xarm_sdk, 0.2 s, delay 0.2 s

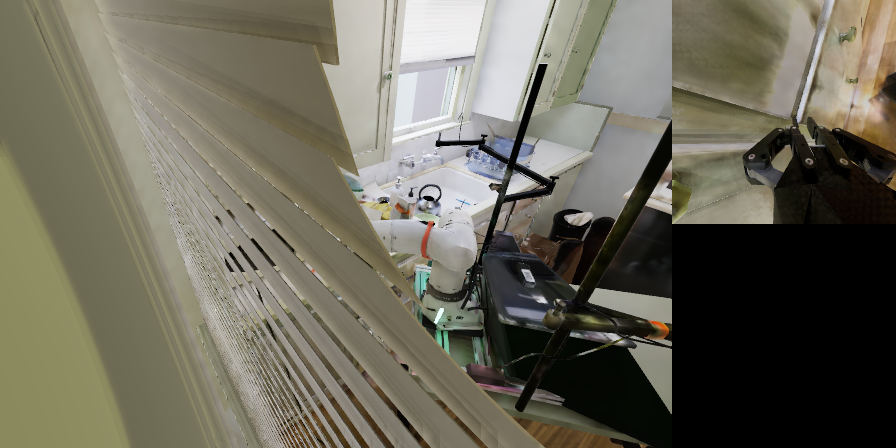R 287 -166 -405, 27 -74 -61, -73 25 -64, 23. Camera 178 866 938, 20 -81 -56, -97 -24 0
arm.set_servo_cartesian([287.0, -166.0, -404.9, -133.7, -28.2, -135.4])
arm.set_gripper_position(225)

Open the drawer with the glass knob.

arm.set_servo_cartesian([248.7, -134.7, -411.3, -139.2, -31.2, -137.8])
arm.set_gripper_position(231)
